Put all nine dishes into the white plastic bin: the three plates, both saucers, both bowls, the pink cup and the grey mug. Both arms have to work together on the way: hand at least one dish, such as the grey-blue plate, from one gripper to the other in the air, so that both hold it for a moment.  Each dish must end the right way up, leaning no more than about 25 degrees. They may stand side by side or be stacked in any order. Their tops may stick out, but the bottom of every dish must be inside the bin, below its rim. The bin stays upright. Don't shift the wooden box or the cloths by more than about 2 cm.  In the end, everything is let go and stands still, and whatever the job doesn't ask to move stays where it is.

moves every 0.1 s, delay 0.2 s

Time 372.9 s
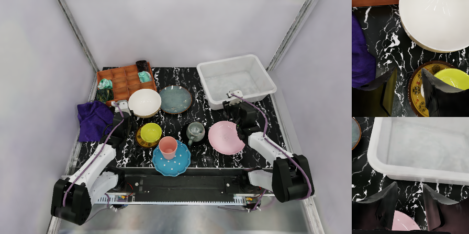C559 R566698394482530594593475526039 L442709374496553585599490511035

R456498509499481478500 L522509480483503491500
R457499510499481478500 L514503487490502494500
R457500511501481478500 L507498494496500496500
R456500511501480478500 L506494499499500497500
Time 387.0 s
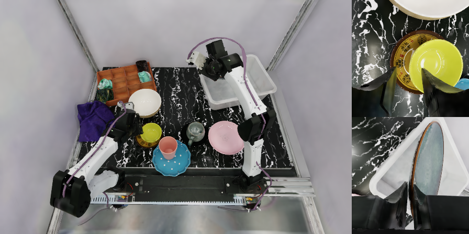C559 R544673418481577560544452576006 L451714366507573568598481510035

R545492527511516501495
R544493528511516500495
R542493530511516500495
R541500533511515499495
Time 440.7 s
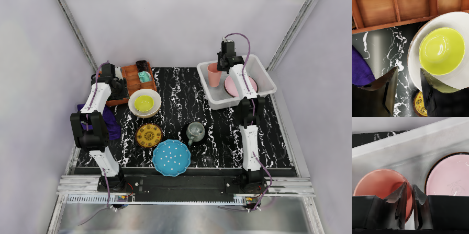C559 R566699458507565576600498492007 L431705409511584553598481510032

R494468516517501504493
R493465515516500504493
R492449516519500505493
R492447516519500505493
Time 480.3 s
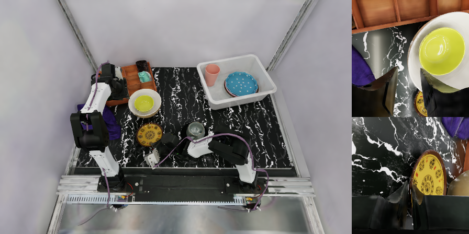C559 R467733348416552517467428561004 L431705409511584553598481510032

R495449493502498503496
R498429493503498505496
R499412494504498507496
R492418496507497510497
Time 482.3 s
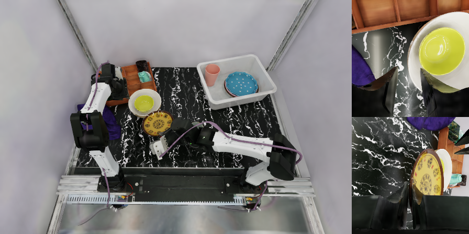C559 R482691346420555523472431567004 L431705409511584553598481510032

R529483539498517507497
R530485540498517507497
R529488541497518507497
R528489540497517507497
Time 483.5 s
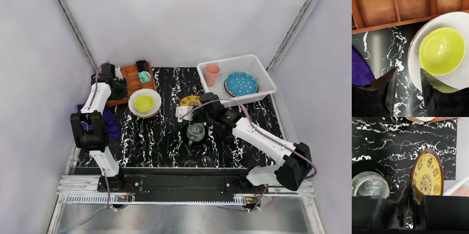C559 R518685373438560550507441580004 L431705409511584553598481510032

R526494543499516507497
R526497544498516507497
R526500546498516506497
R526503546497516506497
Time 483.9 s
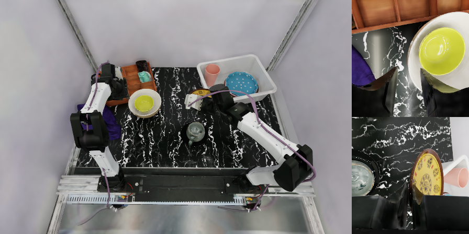C559 R529682382445560558521443579004 L431705409511584553598481510032

R528505547497516505497
R528505547498516505497
R528506547498515506497
R529507548498516506497
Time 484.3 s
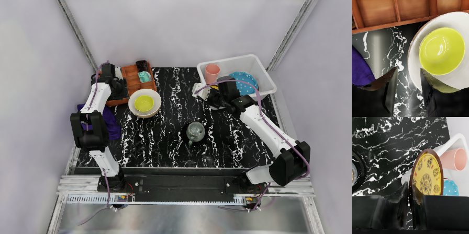C559 R539682391454562563533446577004 L431705409511584553598481510032

R530508548498516506497
R530508548499515505497
R531510548499515505497
R532511549499515505497
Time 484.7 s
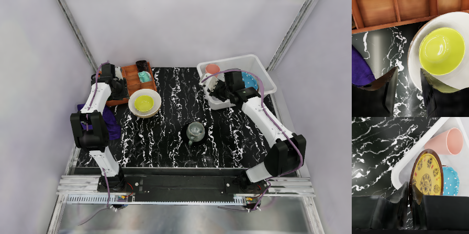C559 R549682401462565566545450574004 L431705409511584553598481510032

R533512549499516504497
R533514549499515504497
R535516548499515504497
R535517548500515504497
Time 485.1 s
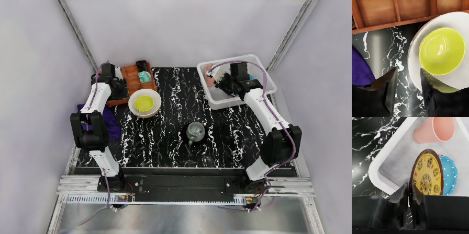C559 R560684412471567568556454569004 L431705409511584553598481510032

R537520548500515503497
R537521548500514503497
R537522548501513503497
R538524548501511502497
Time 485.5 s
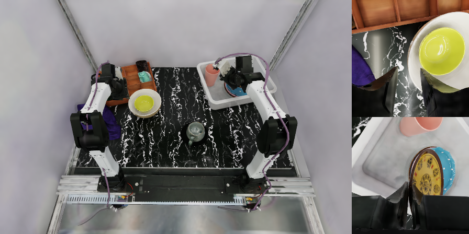C559 R568686420477569569563457565004 L431705409511584553598481510032

R538525547502510502497
R535525545502508502497
R527522537503506502497
R523521533503504502497
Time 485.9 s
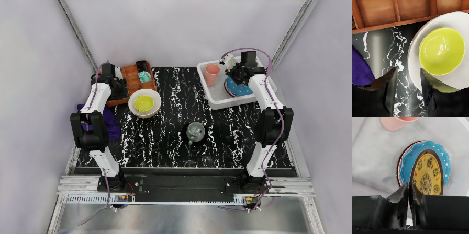C559 R579691431483571569569459559004 L431705409511584553598481510032

R519519531504503502497
R517517532505502502497
R517518531505501501497
R516518529505501501497
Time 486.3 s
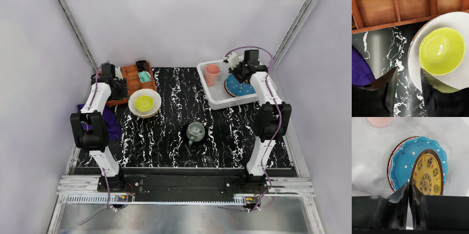C559 R584694435485571568571460558004 L431705409511584553598481510032

R515516528505501501497
R514514527505501501497
R514513527506501501497
R514514526505501501497
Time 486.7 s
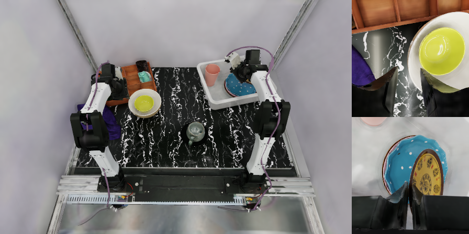C559 R586697437485572568571460558004 L431705409511584553598481510032

R513515524505501501497
R512514523505501501497
R510514521505501501497
R509512520505501501497
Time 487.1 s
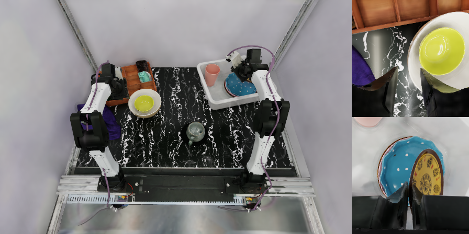C559 R588698439485572568571460558004 L431705409511584553598481510032

R509511520505501501497
R509511520505501501497
R509511520505501501497
R508510518505501501497
R506504516506501500497
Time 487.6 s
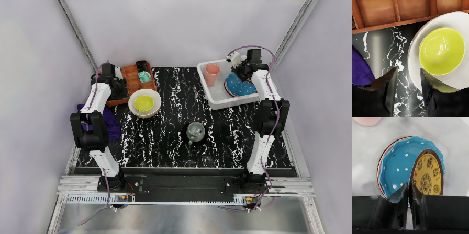C559 R589699440485572568571461558004 L431705409511584553598481510032

R502494513507500500497
R499489511507499500497
R498491507505499500497
R498495503
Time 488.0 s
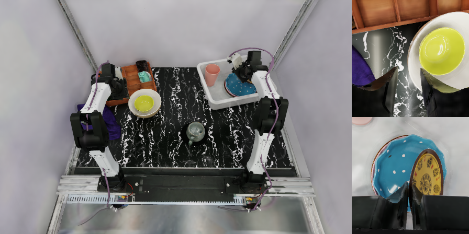C559 R591702444485570570572460556004 L431705409511584553598481510032

R499497500
R499499498
R499500498
R499500497
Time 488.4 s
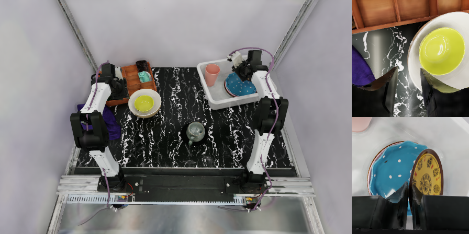C559 R591701445485568571572458555004 L431705409511584553598481510032

R499500498
R499500498
R499500498
R500500498
R500500498
R500500498
R500500498
R500500498
R500500498
R500500498
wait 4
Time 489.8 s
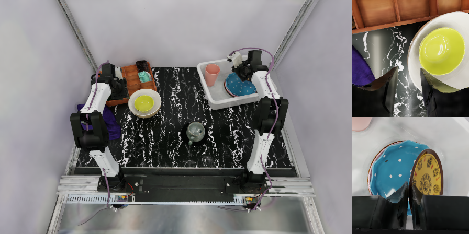C559 R591701445485569571572458556004 L431705409511584553598481510032

hold
R498512500
R497525500
R497529500
R498522504503501500497
R499506510506501500497
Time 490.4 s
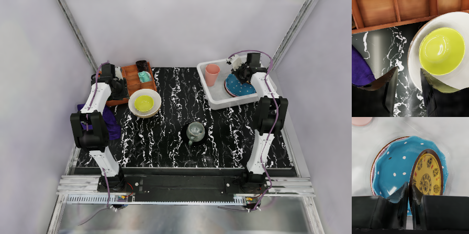C559 R591708442485572568572461557004 L431705409511584553598481510032

R499504508505501500497
R499502505503501501497
R499502504
R497511501501501501514
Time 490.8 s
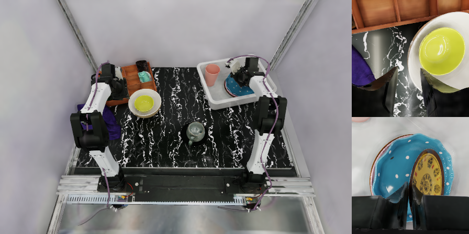C559 R591711443485570570571459556004 L431705409511584553598481510032

R495521500501501501510
R494530498501501501511
R493533498
R494528501
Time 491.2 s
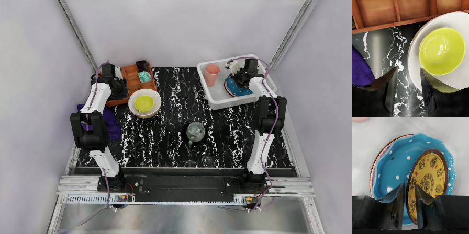C559 R590716442484570570571459557014 L431705409511584553598481510032

R495524503503502500500
R496517504502502500500
R497513504
R499510503
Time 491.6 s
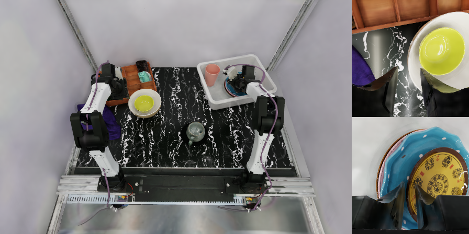C559 R589722441484569571571458557015 L431705409511584553598481510032

R499511501499503501500
R499512501498503501500
R500512501498503501506
R501512501498502501506
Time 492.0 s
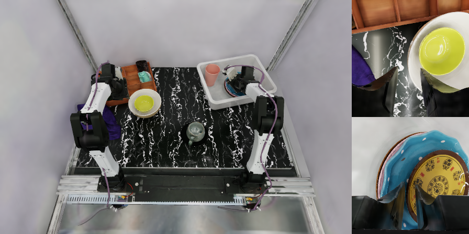C559 R588722442484567572571457556015 L431705409511584553598481510032

R497502497498502501500
R492492492497502501500
R482477488496503502500
R473461484496505502500
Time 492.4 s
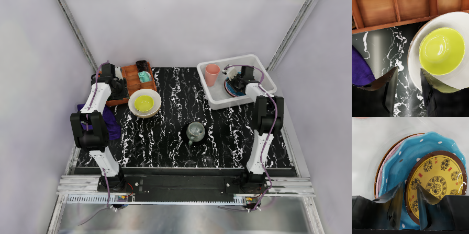C559 R589721443485567573571456555020 L431705409511584553598481510032

R463444482497508504500
R458432482498511505500
R463441477497513505500
R470458471495514505500
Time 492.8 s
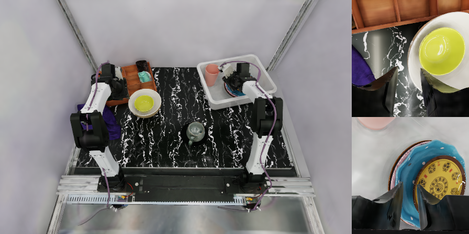C559 R580712440486567573572457554020 L431705409511584553598481510032

R479479461492514504511
R483491457491514503511
R485496454492514503508
R484500450493514503500
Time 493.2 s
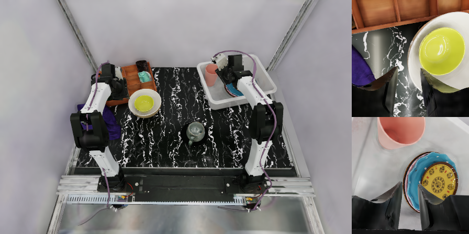C559 R568696435489565575578459547027 L431705409511584553598481510032

R486504448493514503500
R487505449494515503500
R489508450494515503500
R490509450495515503500
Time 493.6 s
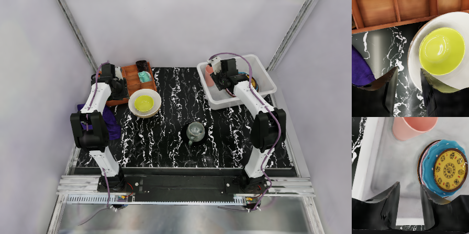C559 R560693421495567574584462540031 L431705409511584553598481510032

R491511450494515503500
R492512450495515502500
R491513451495515502500
R491515451495515502500
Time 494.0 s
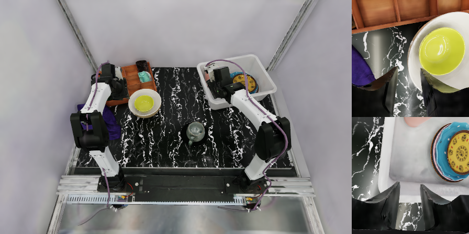C559 R555693409499567574588466533031 L431705409511584553598481510032

R491516452494516501500
R491516453494516501500
R491517453495516500500
R492520452495516500500
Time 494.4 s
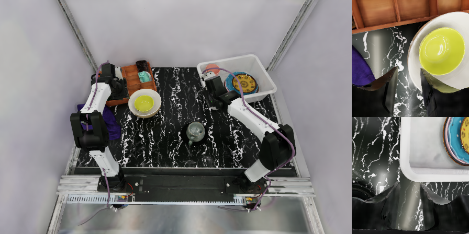C559 R548694396502568573592469526031 L431705409511584553598481510032

R492520453495516499500
R493519456495515499500
R500515468496513498500
R504516471496512497500
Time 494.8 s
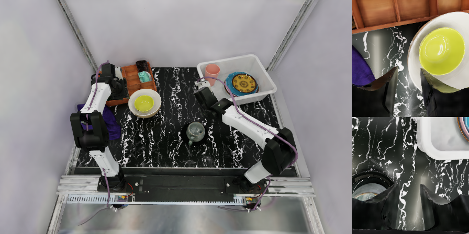C559 R540698384506570572595473518031 L431705409511584553598481510032

R506514475497512496500
R504514475497511495500
R504513477497509495500
R507513481496508494500
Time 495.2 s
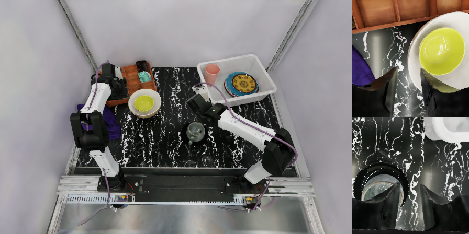C559 R535700377508570571597477512031 L431705409511584553598481510032

R509513485496508493500
R509514486497507492500
R508514487497506492500
R507514488497505492500
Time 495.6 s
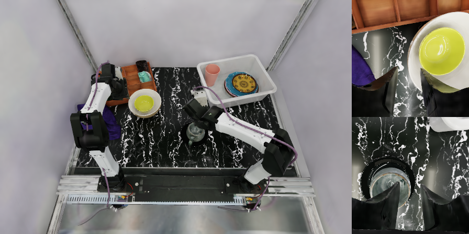C559 R533700372509571570597479508031 L431705409511584553598481510032

R508515489496505492500
R509515490496505491500
R510514491496505491500
R512513494497504490500
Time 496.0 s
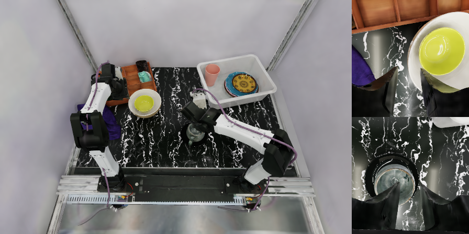C559 R531701370509571570598480507031 L431705409511584553598481510032

R512511495497504491500
R512509496498503491500
R512510496497503491500
R512510496497503491500
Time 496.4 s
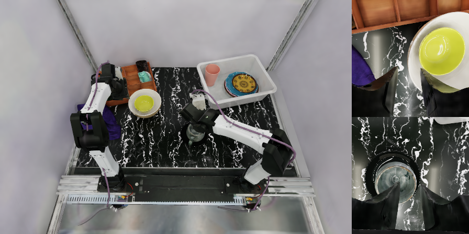C559 R531702369510571569598480506031 L431705409511584553598481510032

R511509497497503491500
R508505498498502494500
R505500499500501497500
R501496500
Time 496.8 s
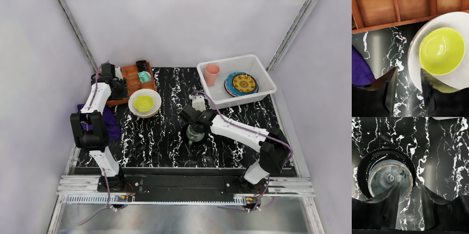C559 R533705368517572567596474504031 L431705409511584553598481510032

R499495501
R498496501
R498496501
R499497501
